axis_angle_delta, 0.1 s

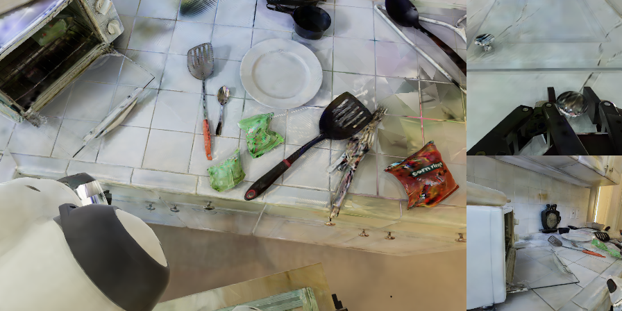R 439 249 -144, 38 -14 -92, 35 94 0, 34. Camera 150 -62 755, 33 -8 -94, -23 -97 0

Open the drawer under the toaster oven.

position: -0.6 0.2 0.0; rotation: -0.84 0.53 -0.03 0.3; gripper: 0.0
